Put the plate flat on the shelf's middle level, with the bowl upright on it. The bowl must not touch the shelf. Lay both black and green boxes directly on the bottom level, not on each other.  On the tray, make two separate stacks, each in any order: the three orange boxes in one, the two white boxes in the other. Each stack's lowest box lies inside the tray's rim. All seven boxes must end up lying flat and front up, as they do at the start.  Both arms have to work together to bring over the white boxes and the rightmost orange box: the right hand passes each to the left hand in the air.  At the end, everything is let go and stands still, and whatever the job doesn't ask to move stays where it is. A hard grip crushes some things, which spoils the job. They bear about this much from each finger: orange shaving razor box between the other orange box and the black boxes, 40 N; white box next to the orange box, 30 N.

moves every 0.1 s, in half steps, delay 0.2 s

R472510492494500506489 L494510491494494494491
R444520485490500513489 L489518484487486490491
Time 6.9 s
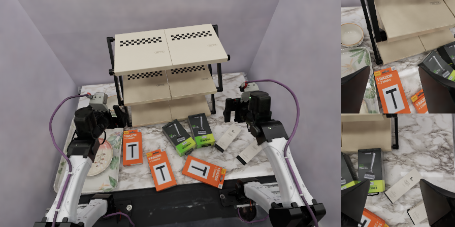C556 R563675371488554583599501514084 L438674369525533591596478481084

R438522483487500513492 L485522482486484489493
R430528481486504515486 L481526477483480485487
R433532483484510516487 L477526472482476484487
R425532481482510517490 L473528467480472483491
R447526487486510515500 L475520476485476486500
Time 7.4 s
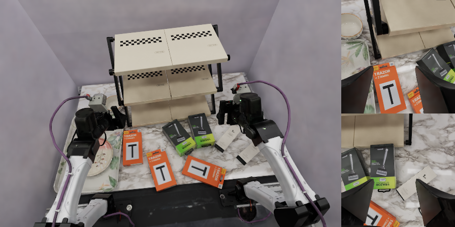C556 R553677369482558580598508517065 L437677367523538590595472488068

R450526486486512515487 L473524475483476485488
R445524486486512515487 L472528474482474484488
R425528481485510517491 L469532470480472483491
R444524488487508513500 L475526476484476488500
R446522489487512513491 L475524476484476488490
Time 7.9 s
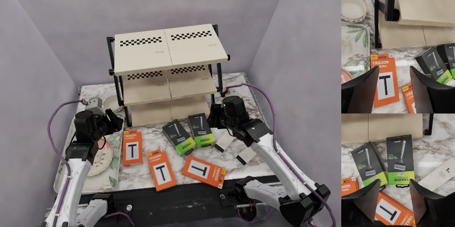C556 R541682365477562575597517515048 L435680363517545588593464500052

R443522489488512516491 L474526473483474485490
R423526484485510517493 L471528471480472483493
R439518489489508514500 L475522476485476486500
R439516493491510515493 L476524474484476488493
R433510495493510519493 L477524472485474486493
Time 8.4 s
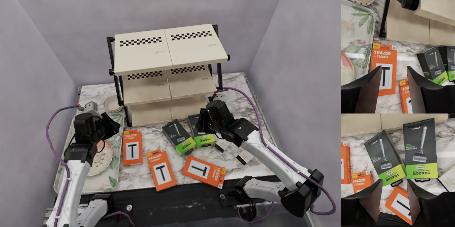C556 R527689360472569567595527512039 L431685359510554584588456518043

R415512491491510523495 L472528469482470484494
R432506496494508517500 L473522475486474489500
R432506496493510519500 L474526473486474489495
R428502499494510522500 L475528471484474488500
R411504493493508524500 L473532467483470485500
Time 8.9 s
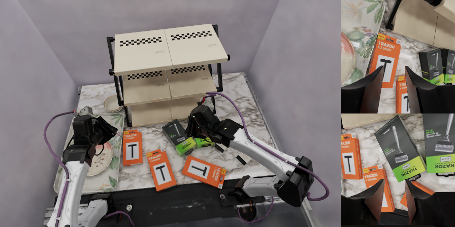C556 R515694357468573560594535508033 L429689355505561579582452532036

R427500498497506521500 L476524474486474489500
R422496497495506523500 L476524474486474489500
R418490497496508526500 L475526471484472488500
R401498489491506527500 L472530469483468485500
R418496493494504522500 L476526474486474489500
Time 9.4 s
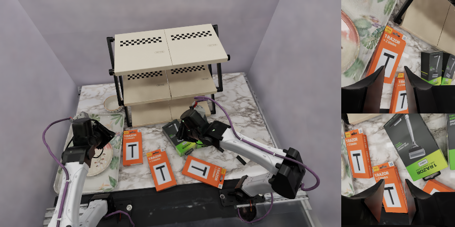C556 R504700354464575555590543501033 L426693351500568574572449547032

R414490495494504525500 L477526472486474489500
R410484495494504529500 L476526469486472489500
R394488490490504532500 L474530466482468487500
R412488491493502526500 L478526470485474491500
R412488491492502525500 L478526470485474491500
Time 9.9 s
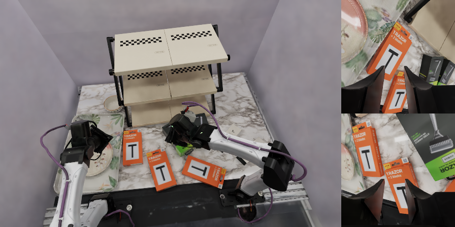C556 R491705351459576550587550496033 L423697348496574567561448561032

R407486491492504528500 L476528469484472488500
R392488486490502532500 L474534466482468487500
R409488487493502526500 L478530470485474491500
R409490487492502525500 L481530470483476490500
R406486490491502527500 L479530469483474490500
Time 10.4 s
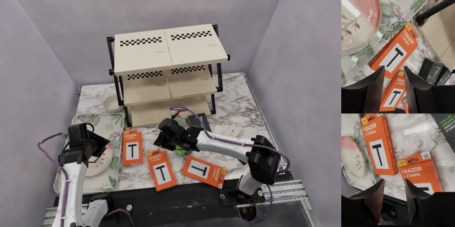C556 R478710348452576544582557490033 L420701344492579560547450573032

R391486488489502531500 L475534464480468486500
R409486487491502527500 L484532469483474490500
R412490484491502527500 L485534467481474489500
R407486484490502529500 L485534467479474488500
R389488482489502531500 L478540463478470487500
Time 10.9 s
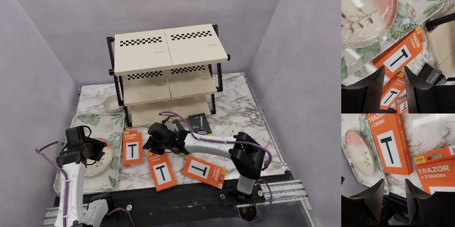C556 R465715345446575539576563484033 L417705340490584553533452581032

R408486486492500525500 L482534468481476489500
R408488482491500527500 L485534467481474489500
R407486484490502529500 L486534466482474487500
R392486482488502532500 L482538464479470485500
R408486482491500527500 L486534466481476489500
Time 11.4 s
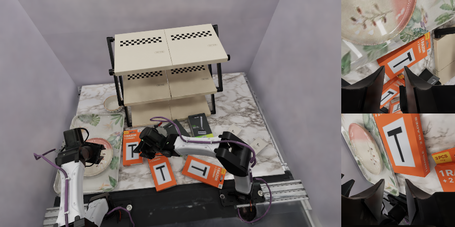C556 R452719342440572534570568478033 L414709337489588545518457588032

R409490480489500526500 L490532466482476487500
R406486481488500528500 L490532466482474487500
R390484481488502532500 L486536461479468485500
R411484481491500527500 L490530466482476487500
R416490477490500524500 L489532463480474486500
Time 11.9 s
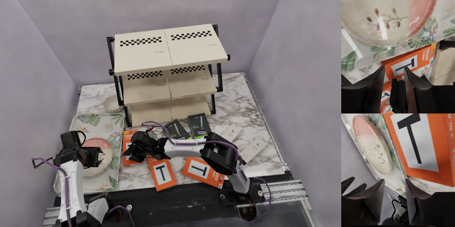C556 R438723339433568529562573471033 L410713333488592537501463593032

R417484478490500524500 L490534462480472486500
R412480484491502527500 L490536459479470485500
R429480483493500524500 L496530465482478487500
R453478485495500516500 L494530464480476486500
R470470491499500513500 L494530464480474486500
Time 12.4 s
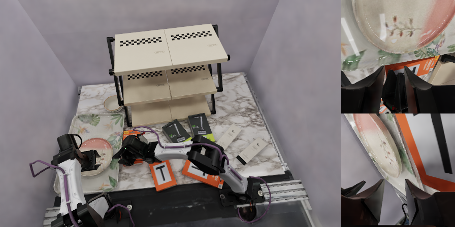C556 R426727337428564526555576466033 L407717329489595529486470594032

R473464495502500513500 L493532461479472485500
R476466497503498511500 L497530463480476486500
R477468495503498511500 L499524467484480488500
R480472495503498511500 L499522467486482489500
R487484494501498505500 L501522468484482488500
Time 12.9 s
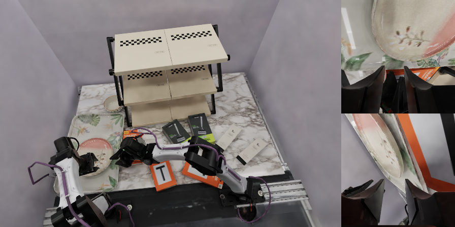C556 R423727336426562525552577463033 L405721326492598520470478593032

R494496494 L501522468484482488500
L504524467484482488500
R502506501 L504520470486486489500
R504510500 L507514474488490493500
R504512500 L509510477490494494500
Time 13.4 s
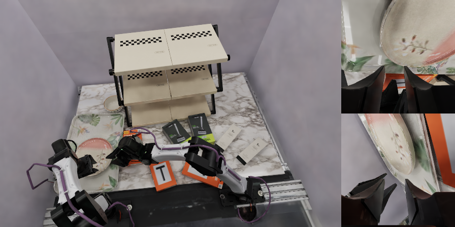C556 R420723335423558525549580465033 L403724324494599516461483590032

R504510500 L510508480490496494500
R504508500 L510508480490496494500
R504506500 L510508480490498494500
R503504502 L509508482491498495500
R503504502 L507506485493498496500
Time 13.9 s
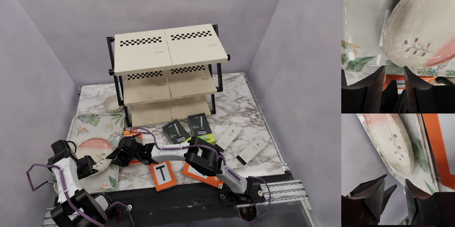C556 R420724335423559524549579465033 L403725323495599514458485590032

L502504489
L501502494
hold
hold
hold
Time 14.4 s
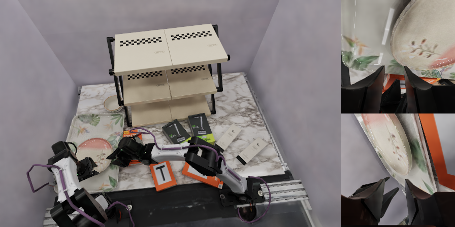C556 R420725335423560524550579464033 L404726320498599510457490590032

hold
L491520499
L484540500
L481550500
L477550507504502505500
L479538515508506507500
L481532516509506508500
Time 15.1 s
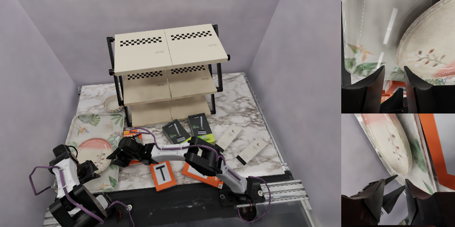C556 R420725335423560524550579464033 L404731318500600507455494589032

L482518517509506508500
L486508515508506507500
L486500515508506507500
L488498512506506506500
L491500511504504505486
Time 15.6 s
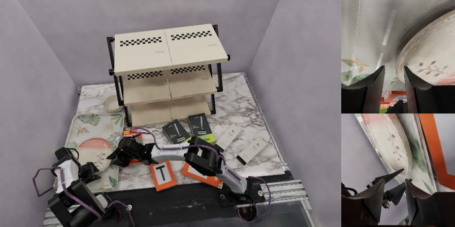C556 R420725335423560524550579464033 L403737318499600508455493589032

L492500509505504503486
L493500508503504502472
L495498504503504502481
L500500500500502500488
L503500499498502499489
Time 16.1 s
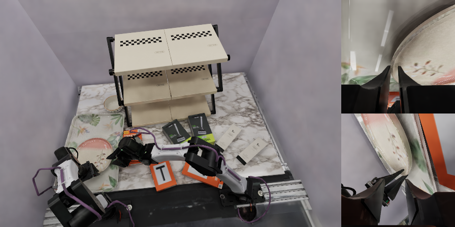C556 R420725335423560524550579464033 L401737320497599510456489589012

L503490499498502499489
L501478503
L500468504
L499458506
L500454507
L499452509
L499452509
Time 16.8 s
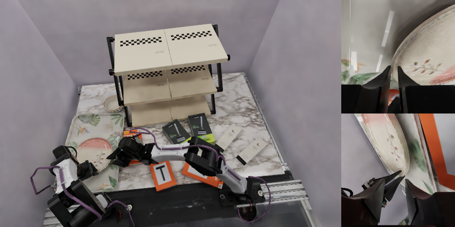C556 R420725335423560524550579464033 L401734320497599510457490590010

L498450511
L499460509
L500470507
L501478505
L501480505
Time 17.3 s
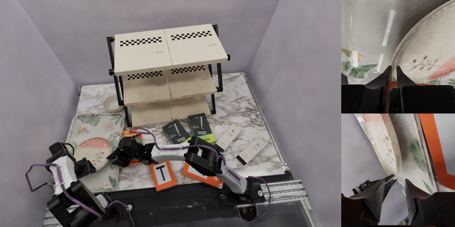C556 R420725335423560524550579464033 L400729321497600509457491590008

L501480505
L503480507
L500482507
L501486505
L502492504
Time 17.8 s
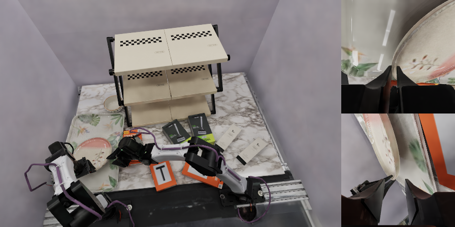C556 R420725335423560524550579464033 L400728321497600509457491590008

L503496502
hold
hold
hold
hold
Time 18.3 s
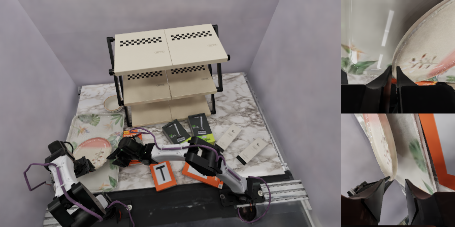C556 R420725335423560524550579464033 L400726322496599510457489590007

R476510502
R455518505
R454518507
R459528506
R470528503
R467522504
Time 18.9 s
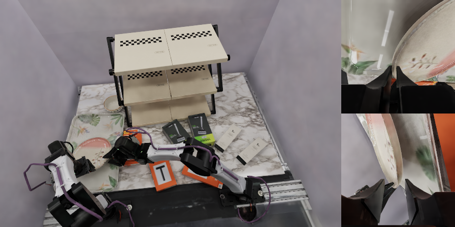C556 R415727336423558524549580465033 L400726322496599510457489590007

R470518503
R477518500
R481516500
R482512499
R482512499
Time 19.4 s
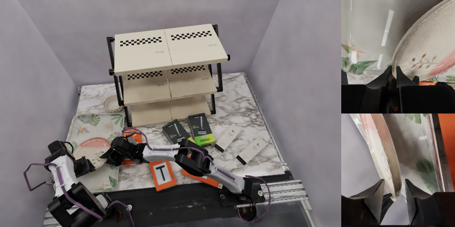C556 R410731338423559524549579465033 L400726322496599510457489590007

R482512499
R486510496
R491508495
R497506493
R497502493
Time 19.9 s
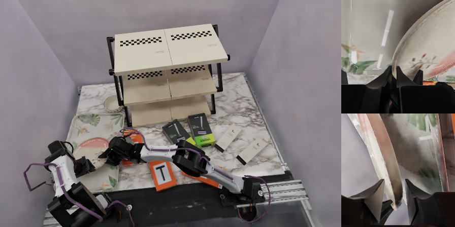C556 R407733339423559524549579465033 L400726322496599510457489590007

R497502493
R496500495501502503487
R496500495503502507487
R498500496505502510470
R498500496506502513479
